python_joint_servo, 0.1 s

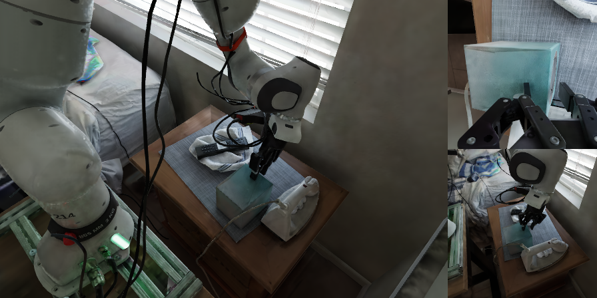R joints 0 30 -19 -127 6 134 71, 409 -162 116, -37 3 -93, 93 -6 -37, 42. Camera -24 -414 792, 49 44 -76, 67 -75 0
arm.servo_j([0.008, 0.517, -0.329, -2.224, 0.112, 2.345, 1.240])
arm.gripper.move(0.042)

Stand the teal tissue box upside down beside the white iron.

arm.servo_j([-0.001, 0.577, -0.316, -2.149, 0.124, 2.317, 1.242])
